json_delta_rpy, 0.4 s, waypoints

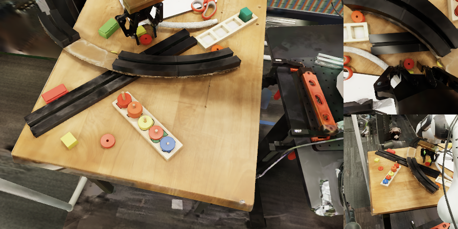R 611 -161 16, -13 20 -97, 85 52 0, 51. Camera 525 410 634, 1 -45 -89, -100 -1 0

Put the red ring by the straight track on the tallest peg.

{"arm": {"position": {"x": -0.1, "y": 0.8, "z": 0.1}, "rotation": {"roll": 0.0, "pitch": 0.1, "yaw": 0.2}, "grip": 0.09}}
